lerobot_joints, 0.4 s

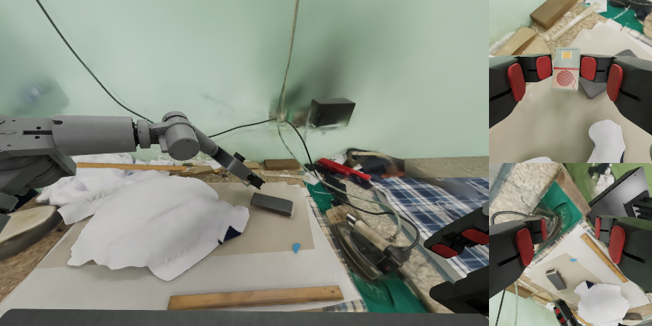R joints 80 37 -23 -107 -32 -109 6, 291 -420 218, 8 12 -99, -79 61 1, 106. L joints -25 89 24 -70 -107 41 -20, 721 -33 107, 45 -46 -77, -77 -63 -7, 23. Torso joints 513. Base. Camera 131 -1 608, 82 1 -58, 1 -100 0
{"right_j1.pos": 80.4, "right_j2.pos": 37.2, "right_j3.pos": -22.5, "right_j4.pos": -107.0, "right_j5.pos": -31.5, "right_j6.pos": -108.8, "right_j7.pos": 6.5, "right_grip.pos": 100, "left_j1.pos": -25.1, "left_j2.pos": 89.1, "left_j3.pos": 24.3, "left_j4.pos": -70.4, "left_j5.pos": -107.2, "left_j6.pos": 40.6, "left_j7.pos": -19.6, "left_grip.pos": 21, "t1.pos": 512.9, "forward.pos": 0.0, "left.pos": 0.0, "turn_left.pos": 0.0}

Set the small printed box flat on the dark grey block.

{"right_j1.pos": 80.4, "right_j2.pos": 37.2, "right_j3.pos": -22.5, "right_j4.pos": -107.0, "right_j5.pos": -31.5, "right_j6.pos": -108.8, "right_j7.pos": 6.5, "right_grip.pos": 100, "left_j1.pos": -23.2, "left_j2.pos": 101.7, "left_j3.pos": 17.9, "left_j4.pos": -64.9, "left_j5.pos": -108.2, "left_j6.pos": 43.2, "left_j7.pos": -18.9, "left_grip.pos": 13, "t1.pos": 512.9, "forward.pos": 0.0, "left.pos": 0.0, "turn_left.pos": -0.2}
